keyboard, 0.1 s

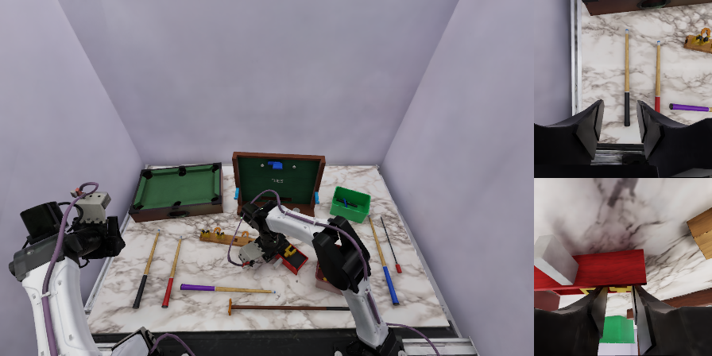R 54 816 429, 11 99 6, -62 2 78, 33. L -421 616 329, -3 71 70, 100 0 5, 41. Camera 840, 1 73 68, 100 -1 0

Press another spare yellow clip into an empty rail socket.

R> a1 r5 i1 j1 x33
